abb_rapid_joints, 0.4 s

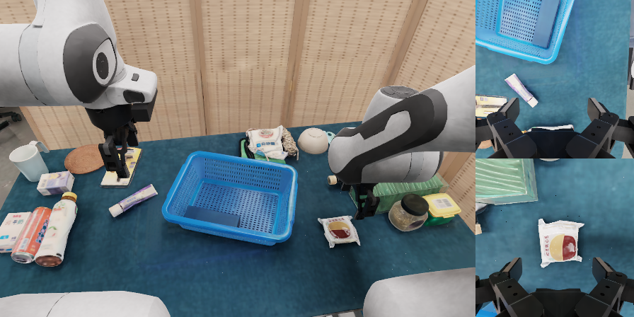R joints -3 -19 0 -166 -1 149 40, 346 -269 135, 2 -1 -100, -100 -5 -2, 85. L joints -1 -42 1 -152 1 113 44, 339 253 322, 4 1 -100, -100 -1 -4, 85. Camera -106 46 737, 72 -3 -69, -4 -100 0
T_ROB_R: MoveAbsJ [-3.2,-18.5,0.2,-166.0,-0.5,148.6,39.5], vmax, fine, tool0;
T_ROB_R: g_MoveTo 84.8;
T_ROB_L: MoveAbsJ [-0.5,-41.5,0.9,-152.5,1.1,113.3,44.3], vmax, fine, tool0;
T_ROB_L: g_MoveTo 84.9;

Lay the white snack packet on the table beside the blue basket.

T_ROB_R: MoveAbsJ [-4.3,-18.0,1.5,-165.9,0.9,147.9,37.4], vmax, fine, tool0;
